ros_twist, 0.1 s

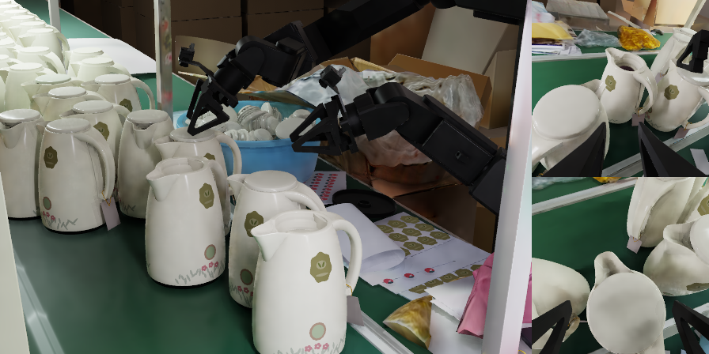R 513 -281 237, 62 -23 -75, -35 -94 0, 100. L 421 -38 255, 83 -41 -37, -37 -91 18, 31. Camera 1036 1059 664, -42 -83 -35, -89 45 0

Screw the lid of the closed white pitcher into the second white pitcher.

right_twist: {linear: {x: 0.006, y: -0.004, z: 0.001}, angular: {x: 0.00, y: -0.03, z: -0.02}}
right_gripper: {position: 0.100}
left_twist: {linear: {x: 0.002, y: 0.004, z: 0.003}, angular: {x: 0.00, y: 0.00, z: 0.00}}
left_gripper: {position: 0.032}
